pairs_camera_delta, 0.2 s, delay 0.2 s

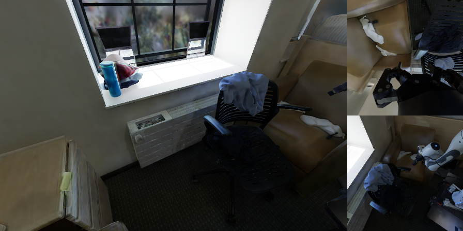R 836 -121 711, -3 36 93, -95 28 -13, 88. Camera 488, 1 -76 -65

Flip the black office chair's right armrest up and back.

position x=-43 y=+62 z=+32 rotation rx=+1.7 ry=-4.9 rz=+6.5
